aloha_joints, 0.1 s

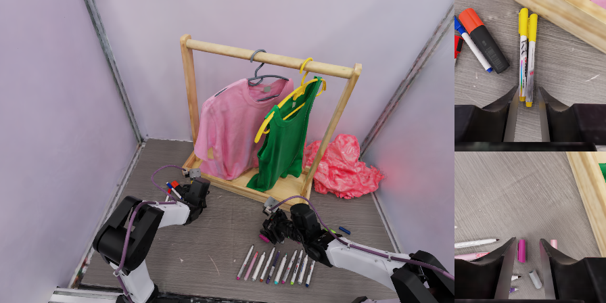R joints 34 81 31 16 -17 -15, 274 -61 75, 48 70 -53, 84 -54 6, 32. L joints -22 99 44 11 -27 -23, 391 217 33, 75 18 -63, 22 -97 -1, 28. Camera -104 59 864, 68 4 -73, 7 -100 1
[-0.388, 1.733, 0.774, 0.184, -0.466, -0.396, 0.31, 0.596, 1.413, 0.543, 0.284, -0.291, -0.265, 0.35]

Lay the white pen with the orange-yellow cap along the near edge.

[-0.382, 1.739, 0.819, 0.203, -0.440, -0.388, 0.31, 0.596, 1.413, 0.543, 0.284, -0.291, -0.265, 0.36]
